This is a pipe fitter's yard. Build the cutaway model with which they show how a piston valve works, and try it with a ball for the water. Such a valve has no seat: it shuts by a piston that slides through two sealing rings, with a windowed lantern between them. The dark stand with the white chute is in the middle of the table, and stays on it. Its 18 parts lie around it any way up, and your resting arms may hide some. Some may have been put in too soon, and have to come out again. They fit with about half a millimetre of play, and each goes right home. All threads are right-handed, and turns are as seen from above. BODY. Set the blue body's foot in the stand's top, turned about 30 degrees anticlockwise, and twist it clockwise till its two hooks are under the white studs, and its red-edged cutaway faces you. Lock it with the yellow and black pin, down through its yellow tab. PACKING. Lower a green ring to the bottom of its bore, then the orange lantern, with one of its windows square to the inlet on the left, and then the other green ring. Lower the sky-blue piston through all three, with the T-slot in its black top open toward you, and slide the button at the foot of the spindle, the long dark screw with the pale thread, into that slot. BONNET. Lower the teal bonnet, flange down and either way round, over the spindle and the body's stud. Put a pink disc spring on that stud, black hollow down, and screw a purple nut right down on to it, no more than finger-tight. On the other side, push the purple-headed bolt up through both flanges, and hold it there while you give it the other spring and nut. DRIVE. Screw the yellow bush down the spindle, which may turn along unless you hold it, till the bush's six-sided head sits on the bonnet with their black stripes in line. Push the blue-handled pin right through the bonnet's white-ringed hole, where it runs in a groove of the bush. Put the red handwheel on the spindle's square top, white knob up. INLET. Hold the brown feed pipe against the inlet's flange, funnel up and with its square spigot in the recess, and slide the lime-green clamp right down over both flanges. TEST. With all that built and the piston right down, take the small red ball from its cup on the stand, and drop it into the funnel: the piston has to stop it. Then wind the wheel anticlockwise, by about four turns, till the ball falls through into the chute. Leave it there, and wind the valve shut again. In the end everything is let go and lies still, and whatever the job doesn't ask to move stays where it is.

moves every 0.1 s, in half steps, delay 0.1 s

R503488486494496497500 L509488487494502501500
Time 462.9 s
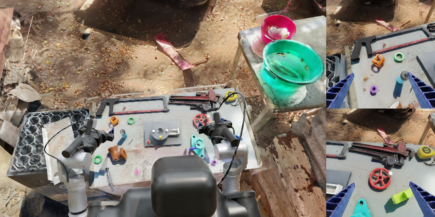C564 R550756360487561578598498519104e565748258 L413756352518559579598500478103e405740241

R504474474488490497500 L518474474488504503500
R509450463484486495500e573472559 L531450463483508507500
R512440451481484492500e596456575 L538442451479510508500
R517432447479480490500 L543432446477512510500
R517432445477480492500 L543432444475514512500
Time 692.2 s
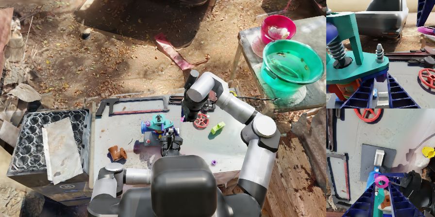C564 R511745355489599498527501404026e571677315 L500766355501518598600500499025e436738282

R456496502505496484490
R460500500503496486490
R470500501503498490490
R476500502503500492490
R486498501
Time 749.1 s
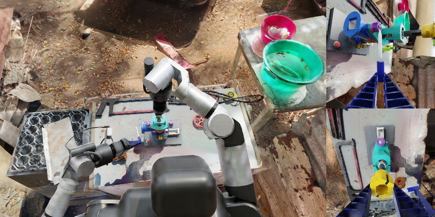C564 R484721355500600500503500400038e535660312 L463744326573548548548413514013e386721235

hold
hold
hold
hold
hold
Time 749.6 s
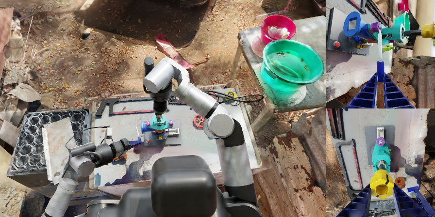C564 R484721355500600500503500400038e535660312 L463744326573548548548413514013e386721235

R498500500500500502490
hold
R500504498
R498508498
R500510500
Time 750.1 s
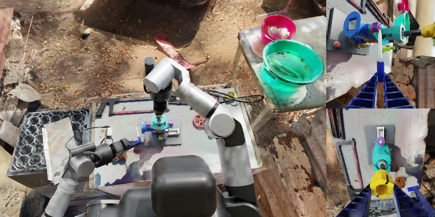C564 R484722355499600500503500400038e535660313 L463744326573548548548413514013e386721235

R500512500
R500514500
R502510500
R502510500
R502510500
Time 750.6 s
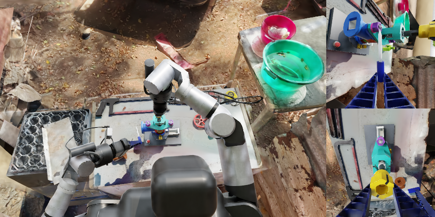C564 R484724355499600500503500400038e536661313 L463744326573548548548413514013e386721235

R502514500
R502510500
R502510500
R502510502
R502514500
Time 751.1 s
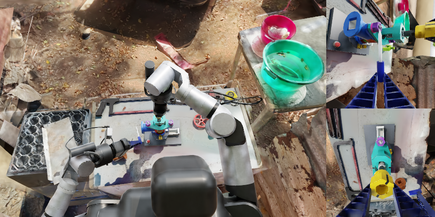C564 R484726355499600500503500400038e537662313 L463744326573548548548413514013e386721235

R500510500
R500510500
R500510500
R502514500
R502510500
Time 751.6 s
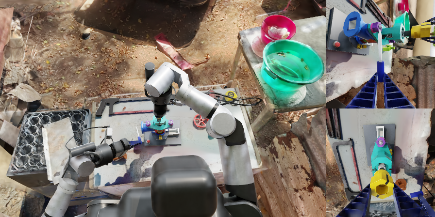C564 R484729355499600500504500400038e538663314 L463744326573548548548413514013e386721235

R502510500
R500512500
R502514500
R502508500
R502508500
